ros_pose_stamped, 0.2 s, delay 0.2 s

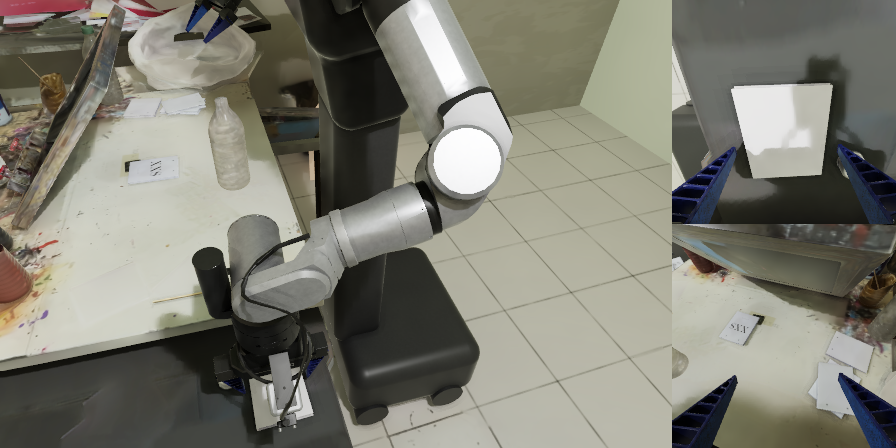R 242 -415 312, 75 32 -58, 39 -92 -1, 103. L 202 413 29, 0 -1 -100, 100 2 0, 102. Camera 206 807 701, -19 -73 -66, -97 26 0
right_pose: {position: {x: 0.2422, y: -0.4153, z: 0.3115}, orientation: {x: -0.872, y: -0.175, z: -0.447, w: 0.094}}
right_gripper: {position: 0.1034}
left_pose: {position: {x: 0.2017, y: 0.4135, z: 0.0290}, orientation: {x: 0.701, y: 0.714, z: 0.000, w: 0.004}}
left_gripper: {position: 0.1025}

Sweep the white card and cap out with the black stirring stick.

left_pose: {position: {x: 0.1997, y: 0.4141, z: 0.0128}, orientation: {x: 0.701, y: 0.713, z: -0.002, w: 0.003}}
left_gripper: {position: 0.1031}
